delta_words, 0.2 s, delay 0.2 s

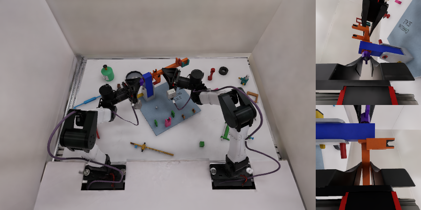R 21 754 634, -95 0 30, 0 -100 0, 24. L -102 755 573, 87 0 49, 14 96 -24, 25. Camera 950, -1 87 50, 100 1 0

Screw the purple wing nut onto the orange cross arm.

R left 7 near 7 ccw 2 close 24 L right 1 up 1 near 2 tipaway 33 ccw 1 tipleft 18 close 25
